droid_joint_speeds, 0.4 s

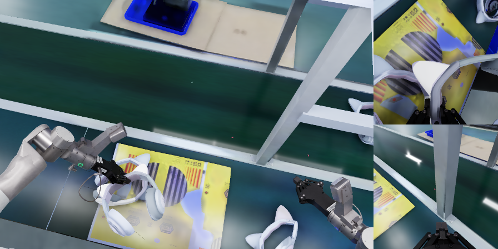R joints -20 36 24 -115 21 29 57, 405 -257 177, 62 67 -42, 71 -70 -6, 0. L joints 13 94 5 -109 -64 42 -56, 295 271 145, -4 -64 -76, -70 -53 48, 14. Camera 105 25 1091, 41 10 -91, 23 -97 0

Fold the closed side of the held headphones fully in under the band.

[0.51, -0.07, -0.96, 0.05, -0.05, -0.36, 0.00, 1.00, 0.00, 0.00, 0.00, 0.00, 0.00, 0.00, 0.00, 1.00]
